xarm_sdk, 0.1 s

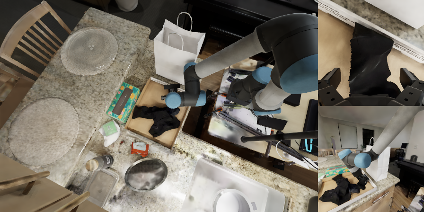R 422 235 -77, 8 -40 -91, -89 -45 12, 85. Camera 374 564 827, 11 -24 -96, -91 -41 0
arm.set_servo_cartesian([422.0, 235.2, -76.5, 172.3, -23.1, -60.2])
arm.set_gripper_position(848)

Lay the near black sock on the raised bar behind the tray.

arm.set_servo_cartesian([421.9, 233.6, -80.5, 172.3, -23.1, -60.2])
arm.set_gripper_position(849)
